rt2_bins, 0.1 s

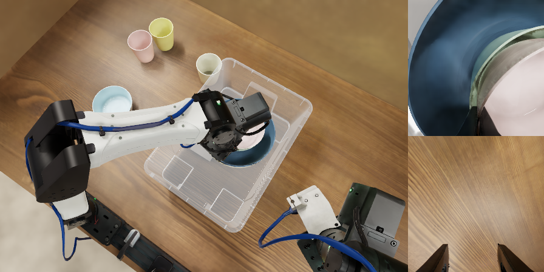R 257 -240 203, 22 -13 -97, 84 -48 25, 40. L 350 31 100, 19 -6 -98, 96 -17 20, 3. Camera 155 -39 755, 25 19 -95, 55 -83 -2

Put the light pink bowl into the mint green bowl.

0 128 128 128 128 128 128 147 128 128 128 128 128 129 255
